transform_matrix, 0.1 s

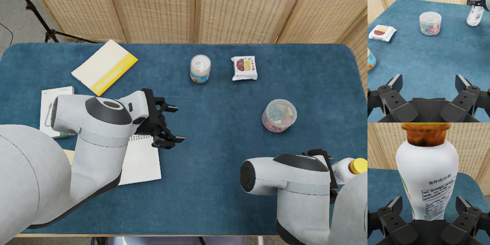R 391 -428 100, 15 -87 -47, -99 -17 0, 85. L 497 26 149, 23 -73 -64, -95 -30 0, 85. Camera 234 -14 824, 37 3 -93, 7 -100 -1
right matrix: 0.081 -0.986 0.149 0.391 -0.465 -0.170 -0.869 -0.428 0.881 0.001 -0.472 0.100; gripper: 0.085
left matrix: 0.192 -0.954 0.230 0.497 -0.614 -0.300 -0.730 0.026 0.765 -0.001 -0.644 0.149; gripper: 0.085

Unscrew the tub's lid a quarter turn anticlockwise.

right matrix: 0.079 -0.986 0.147 0.385 -0.465 -0.167 -0.870 -0.390 0.882 0.001 -0.472 0.115
left matrix: 0.192 -0.954 0.231 0.506 -0.615 -0.301 -0.729 -0.005 0.765 -0.002 -0.644 0.141
